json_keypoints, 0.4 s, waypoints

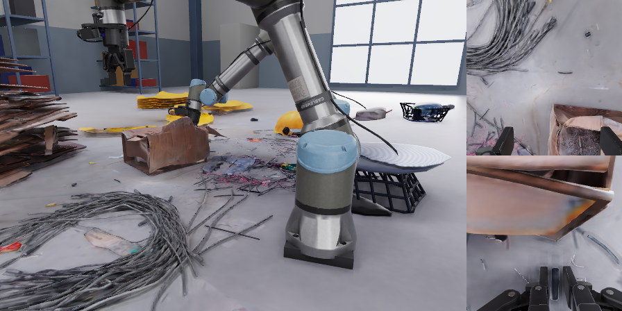R 679 -319 21, 9 36 -93, 97 -25 0, 19. L 643 177 330, -1 0 -100, 91 -41 -1, 87. Camera -20 1028 377, 31 -91 -26, -95 -32 0
{"right": {"points": [667.7, -362.5, 132.1, 660.2, -314.2, 20.8, 697.5, -324.0, 20.8]}, "left": {"points": [644.5, 177.8, 449.6, 692.3, 155.6, 329.3, 594.6, 199.2, 330.0]}}

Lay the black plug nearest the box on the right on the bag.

{"right": {"points": [667.3, -362.6, 129.1, 660.1, -314.6, 17.8, 695.9, -324.0, 17.6]}, "left": {"points": [644.3, 177.7, 449.7, 692.6, 155.5, 329.5, 594.4, 199.4, 330.0]}}
